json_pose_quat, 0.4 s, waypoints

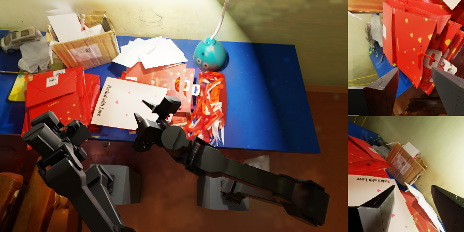R 203 81 258, 71 68 -17, 64 -51 58, 45. L 149 351 175, 61 47 -64, -52 -37 -77, 41. Camera -42 -23 872, 35 1 -94, 5 -100 0
{"right": {"position": [0.203, 0.081, 0.258], "rotation": [0.045, -0.589, -0.490, -0.641], "gripper": 0.045}, "left": {"position": [0.149, 0.351, 0.175], "rotation": [0.383, -0.808, 0.408, -0.184], "gripper": 0.041}}

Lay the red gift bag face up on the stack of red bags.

{"done": true}
